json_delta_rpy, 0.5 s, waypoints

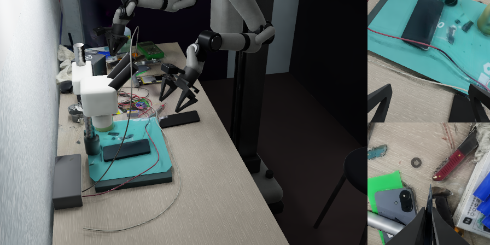R 491 -157 85, 31 13 -94, 36 -93 -1, 8. L 370 418 131, 66 26 -71, 37 -93 0, 89. Base. Camera 643 1610 830, -22 -82 -53, -97 26 0

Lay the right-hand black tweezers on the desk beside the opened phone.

{"right": {"position": {"x": -111.7, "y": 163.1, "z": -18.7}, "rotation": {"roll": 1.5, "pitch": -0.6, "yaw": 29.8}, "grip": 0.00}, "left": {"position": {"x": 0.0, "y": 0.0, "z": -0.1}, "rotation": {"roll": 0.0, "pitch": 0.1, "yaw": 0.0}}, "base": {"forward": -0.1, "left": -0.1, "turn_left": 0.0}}
